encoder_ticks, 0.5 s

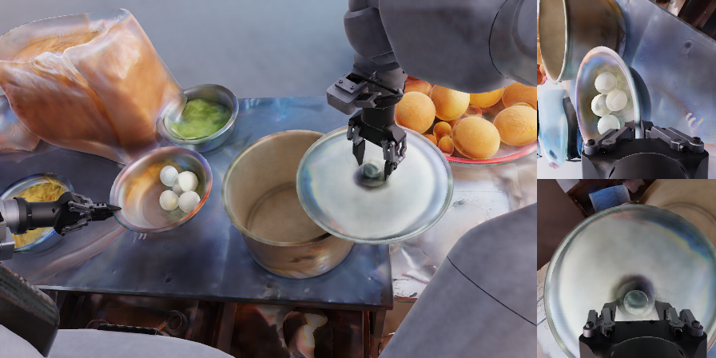R joints 75 61 -122 89 34 24 -64, 494 -240 233, -3 1 -100, 61 79 0, 55. L joints -23 4 78 -108 23 -30 11, 448 285 151, 49 -59 -64, -40 50 -77, 10. Camera 1 -205 856, 59 19 -78, 12 -98 -15
2897,2743,659,3059,2430,2315,1318,55,1782,2088,2934,818,2313,1710,2170,10

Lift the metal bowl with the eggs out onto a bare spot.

2847,2809,739,3035,2426,2327,1310,14,1837,2028,2995,873,2372,1760,2062,0
